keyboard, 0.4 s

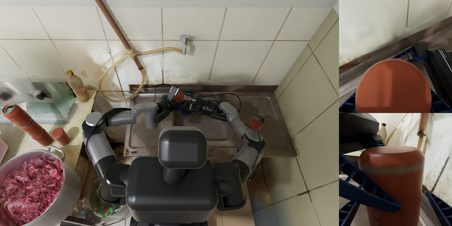R 59 973 729, -93 7 36, 33 -25 91, 100. L 58 941 724, 52 42 74, 82 0 -58, 73. Camera 1264, 0 84 55, 100 0 0

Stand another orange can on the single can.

R> r1 L> a60 r49 w7 x23
